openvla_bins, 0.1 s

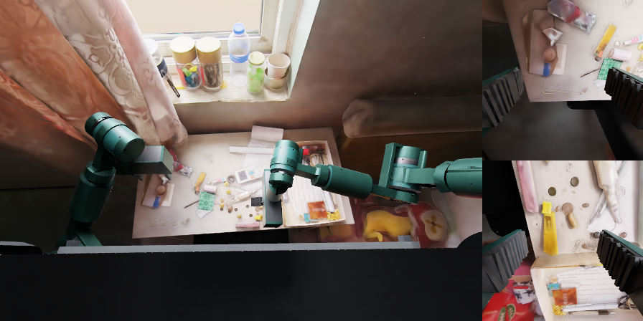R 86 156 767, 0 38 93, 1 -93 38, 67. L -264 46 706, 0 37 93, 100 -2 1, 80. Base. Head 0 68. Camera 856, 0 -37 -93

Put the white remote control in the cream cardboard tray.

126 112 135 128 125 118 218 128 128 128 128 128 128 255 128 128 128 128 128
